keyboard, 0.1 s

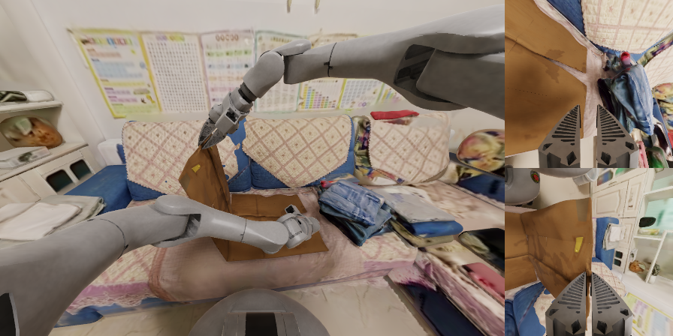R -188 193 514, -70 69 19, -71 -69 -9, 9. L 295 600 468, 54 65 54, 72 -69 11, 39. Base. Camera 705, 0 50 87, 100 0 0

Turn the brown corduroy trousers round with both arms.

R> x9 L> a16 r8 s26 k1 e1 j3
